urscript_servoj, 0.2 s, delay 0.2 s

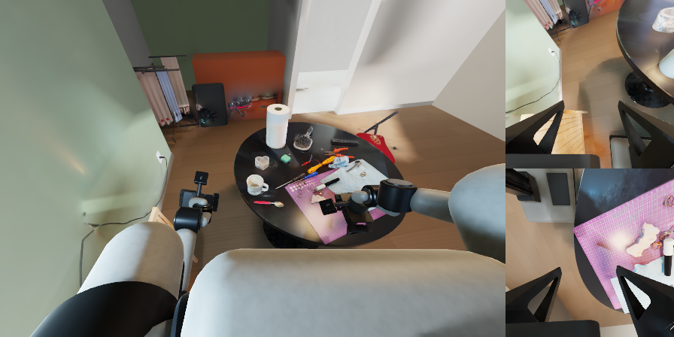R joints -11 84 -41 -141 -20 43 -58, 348 -257 115, 0 0 -100, 100 1 0, 89. L joints 34 21 6 -140 -1 53 -1, 457 269 105, 76 14 -64, 0 -98 -21, 89. Torso joints 690. Base. Camera 62 61 668, 70 1 -72, 1 -100 -1
servoj([-0.1903, 1.4680, -0.7235, -2.4587, -0.3556, 0.7537, -1.0176]) # right
rq_move(3) # right
servoj([0.5868, 0.3625, 0.1093, -2.4506, -0.0196, 0.9333, -0.0228]) # left
rq_move(2) # left
set_torso([0.690])
set_base([0.000, 0.000, 0.0000])

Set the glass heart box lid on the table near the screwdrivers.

set_base([0.018, 0.010, -0.0070])
